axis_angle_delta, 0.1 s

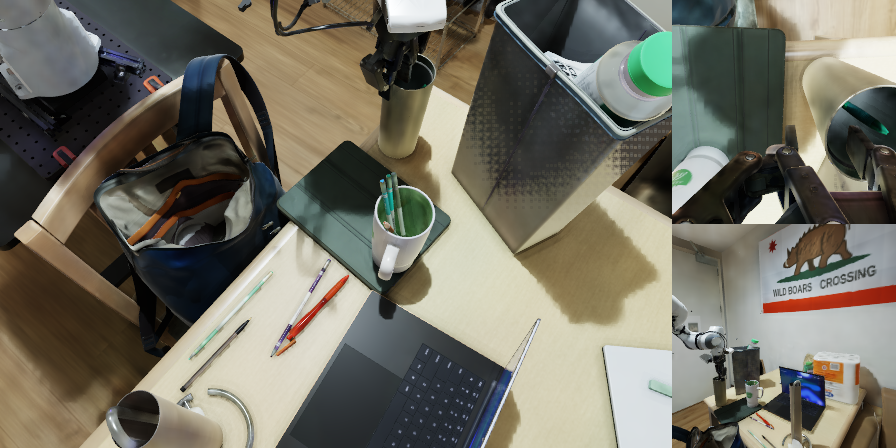R 582 262 198, 2 2 -100, 6 100 3, 41. Camera 837 -195 758, -28 34 -90, 78 62 -1

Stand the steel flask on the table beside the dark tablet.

position: -1.6 -2.4 6.4; rotation: 0.60 0.80 -0.02 0.9; gripper: 7.4
